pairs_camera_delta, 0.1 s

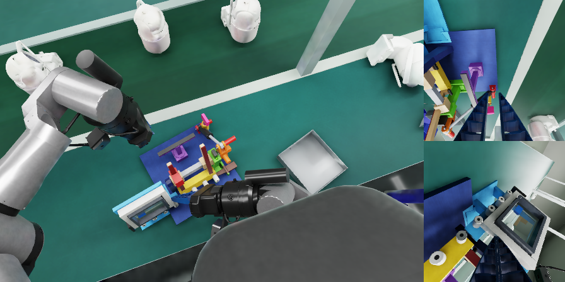R -98 155 776, -88 11 46, -43 19 -88, 0. L -164 -30 766, 20 21 96, -49 -82 28, 16. Camera 878, 0 -33 -94

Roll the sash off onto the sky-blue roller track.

R: position x=-2 y=+1 z=-1 rotation rx=+0.4 ry=+0.0 rz=-0.4 | L: position x=+0 y=+0 z=+0 rotation rx=+0.0 ry=+0.0 rz=-0.1 grip=-1
